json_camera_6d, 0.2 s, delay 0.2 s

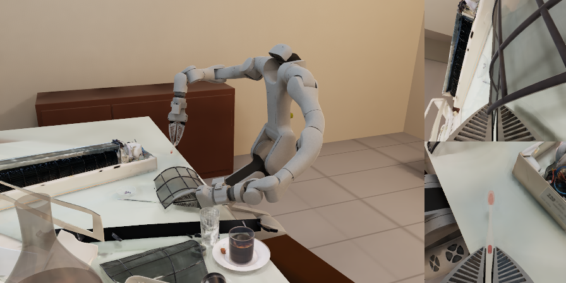R -198 6 2106, -10 100 0, -99 -10 7, 10. L -146 239 1590, -90 17 40, 35 83 44, 5. Camera 803, 0 -94 -34
{"right": {"position": [-0.198, 0.006, 2.106], "rotation": [-0.073, -0.004, -0.997, -0.992, -0.099, 0.073], "gripper": 0.010}, "left": {"position": [-0.146, 0.239, 1.590], "rotation": [0.253, -0.536, 0.806, 0.350, 0.827, 0.440], "gripper": 0.005}}

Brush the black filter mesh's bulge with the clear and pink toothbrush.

{"right": {"position": [-0.197, 0.001, 2.102], "rotation": [-0.056, 0.005, -0.998, -0.994, -0.095, 0.055], "gripper": 0.000}, "left": {"position": [-0.146, 0.239, 1.590], "rotation": [0.253, -0.536, 0.805, 0.350, 0.827, 0.440], "gripper": 0.000}}
